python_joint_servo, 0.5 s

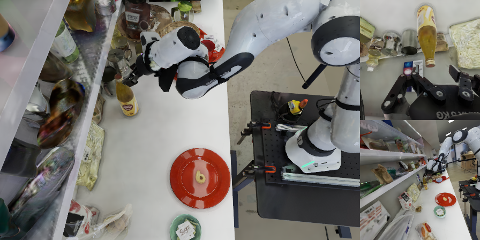R joints -22 22 7 -116 -22 182 19, 737 -164 299, 68 -15 -72, 24 97 2, 72. Camera 496 369 1008, 3 -45 -89, -100 -8 0
arm.servo_j([-0.385, 0.390, 0.116, -2.033, -0.388, 3.180, 0.338])
arm.gripper.move(0.072)

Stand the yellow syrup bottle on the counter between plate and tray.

arm.servo_j([-0.410, 0.399, 0.142, -2.018, -0.378, 3.175, 0.300])
